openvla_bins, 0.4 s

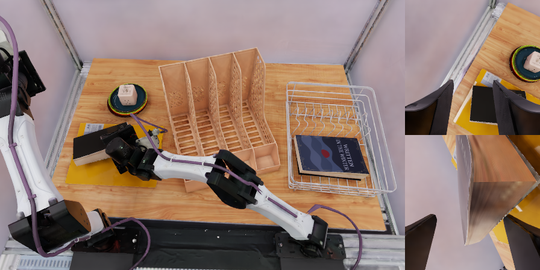R -306 40 994, -48 -35 81, 26 82 51, 84. L -457 -135 767, -39 -45 80, 89 -40 21, 45. Camera 953, -2 -52 -85

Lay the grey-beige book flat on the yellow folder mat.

145 105 80 134 126 130 254 128 128 128 128 128 128 136
